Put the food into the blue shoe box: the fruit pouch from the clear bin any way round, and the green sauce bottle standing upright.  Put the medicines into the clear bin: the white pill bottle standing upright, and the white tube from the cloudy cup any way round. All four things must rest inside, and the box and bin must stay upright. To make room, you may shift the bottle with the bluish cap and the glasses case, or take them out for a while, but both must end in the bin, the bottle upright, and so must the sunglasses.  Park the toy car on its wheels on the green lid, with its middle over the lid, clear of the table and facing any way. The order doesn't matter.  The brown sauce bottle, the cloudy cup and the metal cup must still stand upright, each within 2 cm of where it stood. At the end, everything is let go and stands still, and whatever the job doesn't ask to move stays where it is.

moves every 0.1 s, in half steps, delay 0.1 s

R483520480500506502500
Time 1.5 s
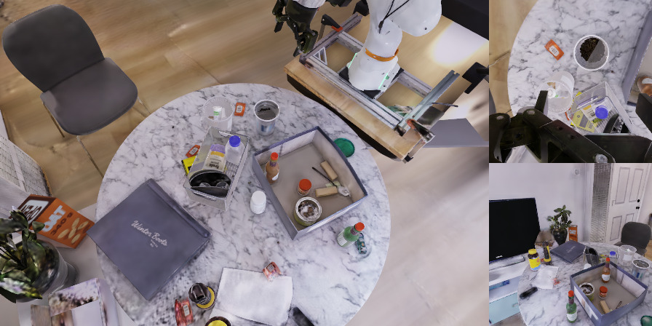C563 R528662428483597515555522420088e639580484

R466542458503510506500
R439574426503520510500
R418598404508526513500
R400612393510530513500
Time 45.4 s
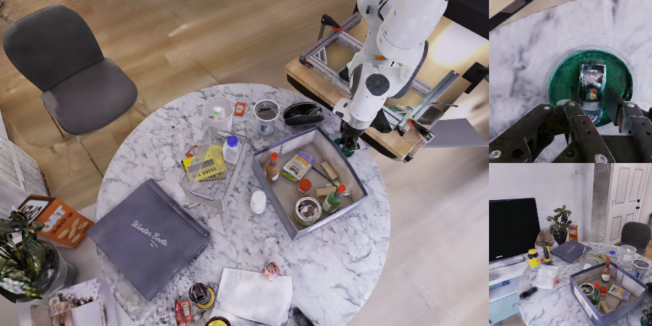C563 R595765405500600499516499401037e603596420

R497470505504500501500
R493442509510500503500
R469408537529500506500
R446380560544500510500
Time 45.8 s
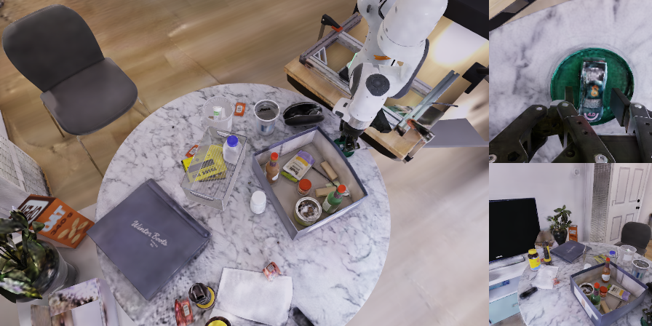C563 R594763406499600502515502401043e604594424

R433370582554500509487e527400696
R427374601560502508487e495424684
R413384615562504510489e476448651
R399396617560506510500
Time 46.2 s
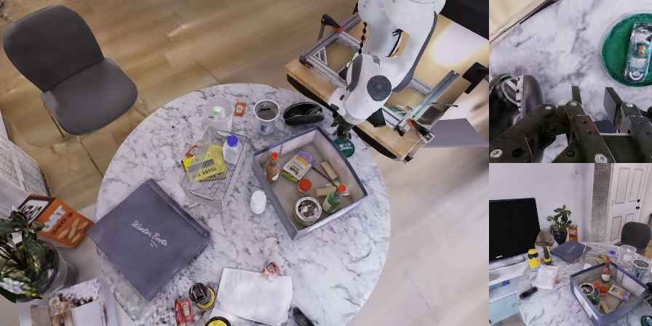C563 R583749418493595529515530406030e609583441

R395414617558506510500
R395430617560504510500
R408466606556502508500
R420498596553500507500
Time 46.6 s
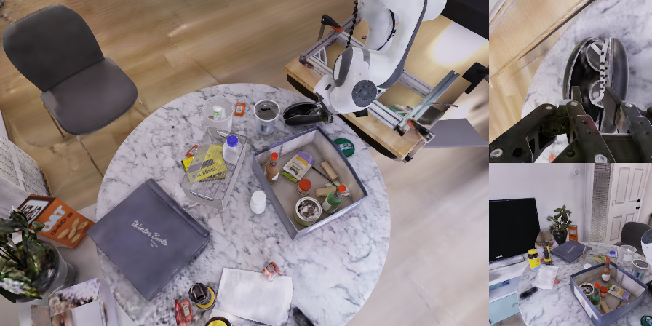C563 R567737435489583555509556418029e606581450

R445530570541498504500e511552359
R464550549531496502500e514560355
R479540523520496499500
R489526506512496498500
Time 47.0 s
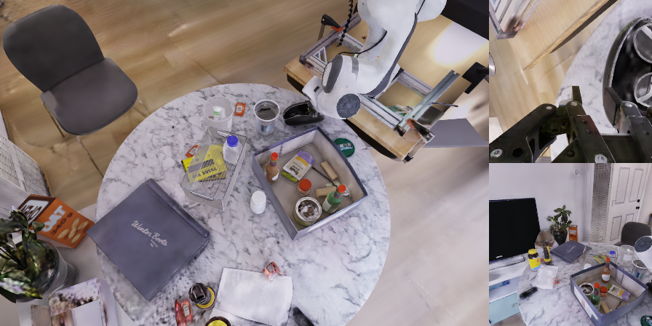C563 R559740446487571569505570429029e605585438

R494510497508496497500
R497502492503498495500
R501498492501498494500
R505498493499500494500
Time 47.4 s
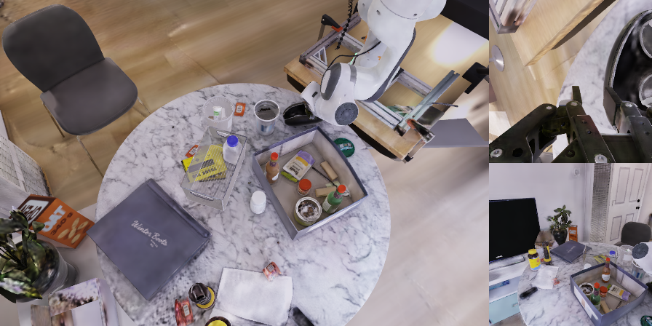C563 R558743447485568572505573432029e606589430

R503498495
R504498497
hold
hold
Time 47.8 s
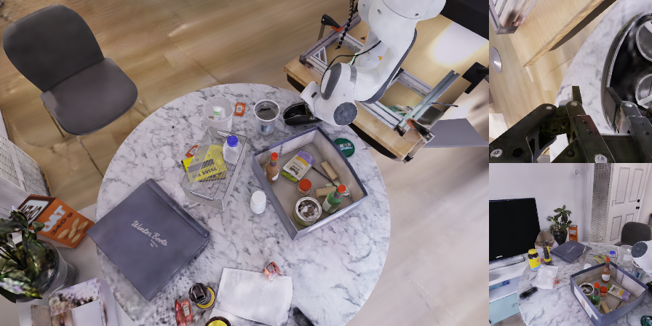C563 R558742446486569571507572431029e607589430

hold
hold
hold
R502508498492498499500
R501516496484496498500
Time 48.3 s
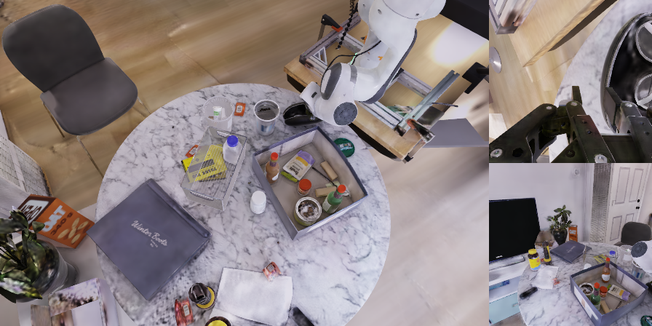C563 R558743446487569571507572431029e607589430

R502528500479496497500
R503532508479494497500
R503538520485496496500
R498542531490496497500
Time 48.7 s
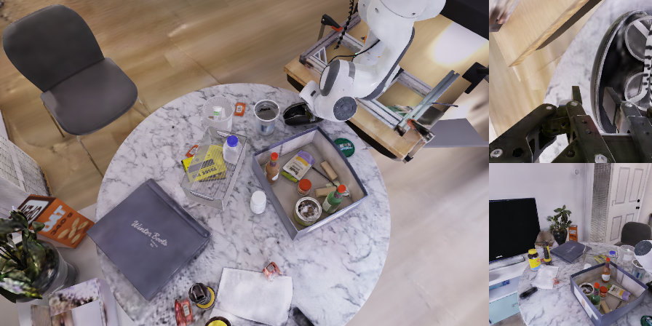C563 R558745445486574566508567426029e607589430

R495542535494498499500
R493542535
R494530527
R496520517
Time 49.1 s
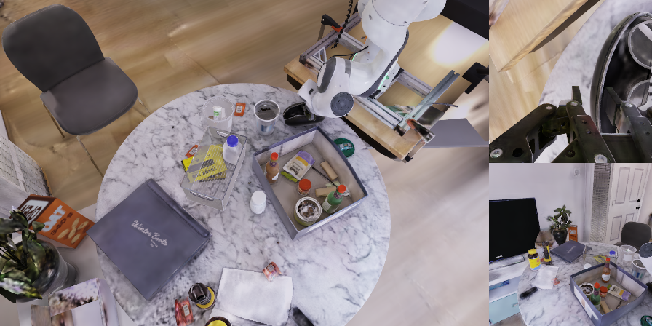C563 R558750449487577563509564424029e605591427

R499512510
R501508504
R500506502
R500506502
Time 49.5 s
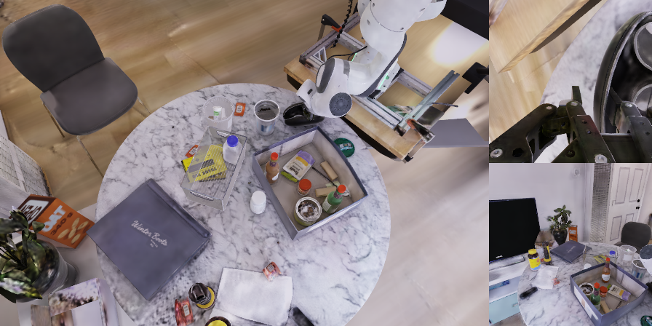C563 R557752451486576563509565424029e605593424

R502506502498500500471
R504504501498500500471
R506502501500500500474
R506502499500502502484
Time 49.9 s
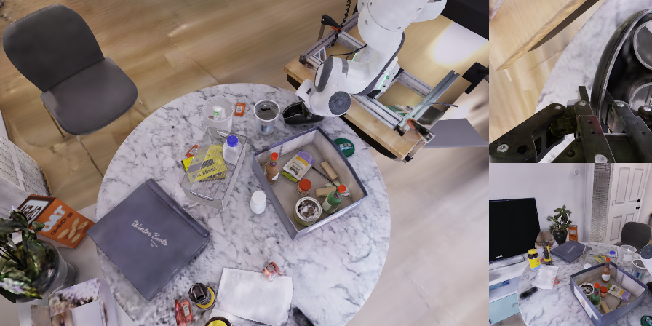C563 R557753451486577562511564424013e604593425

R504468499500502502492
R502434500500502502494e502440601
R500380498500498500494e501406694
R501336492498496498494
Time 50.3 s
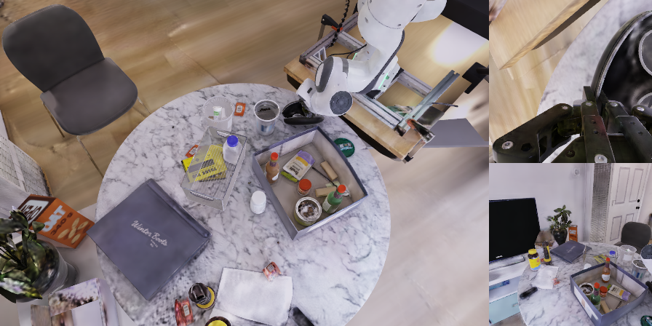C563 R556752451485576563510565424007e604592426

R492316471493492495494
R485314450487490492494
R458342415482486488494
R428368401484482486494
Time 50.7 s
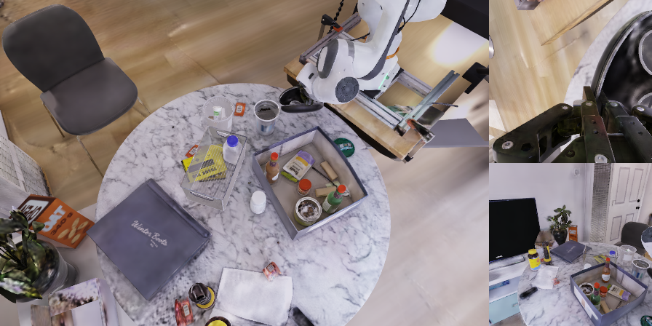C563 R550727449480573565511567427007e603580456

R401408395492478487494
R381440395500478488494
R374462392507478489494
R365476383509478493494
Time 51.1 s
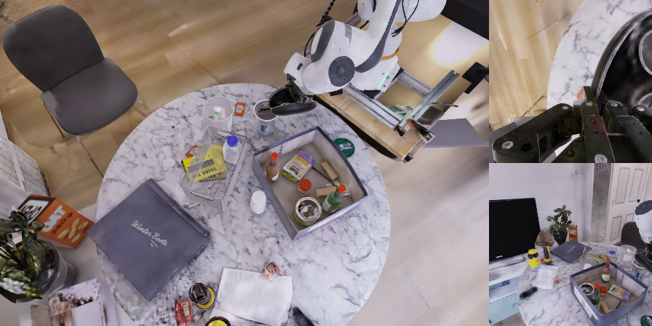C563 R535713434477580555521559422007e603579468

R356482377509478495494
R350486375512476496494
R347484374512476496494
R343486374510476497494e473576336
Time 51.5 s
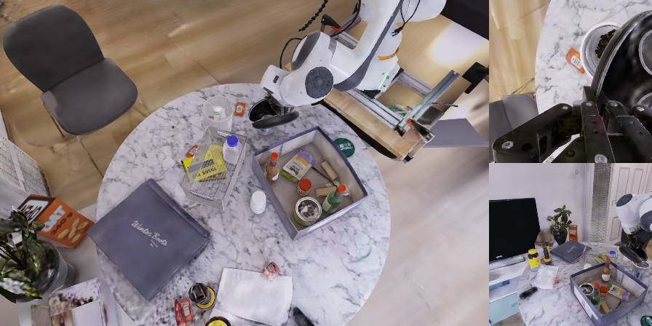C563 R519709420474581553528559424007e603581450

R343486374507476495494e458584356
R345488372505476493494
R347488372505476491494
R348488367505476491494
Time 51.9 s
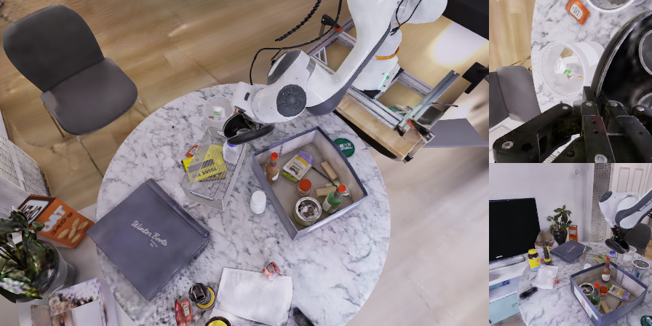C563 R497706403469580551536560428007e599590431

R352504365505476493494
R358518366507478491494
R385558387507480491494
R412590403507480491494
